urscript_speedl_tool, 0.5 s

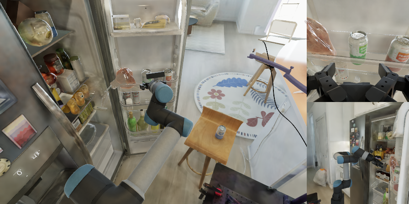R -15 600 789, -22 46 86, 97 0 24, 85. Camera 1797, 0 69 72, 100 0 0

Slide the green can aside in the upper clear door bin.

speedl(in_tool([0.042, 0.016, 0.076, 0.27, 0.02, -0.14]), a=5)
rq_move(15)
